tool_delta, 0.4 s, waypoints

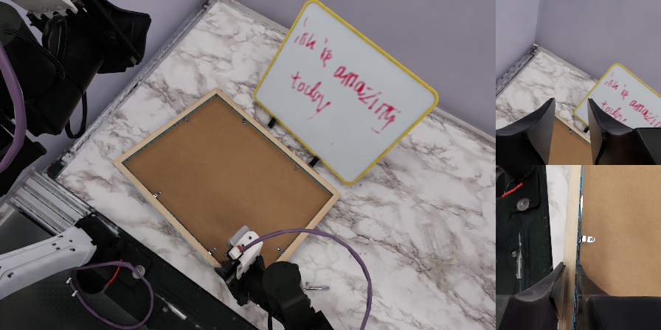R -45 678 12, -75 45 48, 64 31 71, 14. L -157 345 328, 24 10 96, 91 -38 -19, 35. Camera 771, 1 95 32, 100 -1 0

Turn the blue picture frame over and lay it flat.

R521481510508516479486 L461472501505488518499
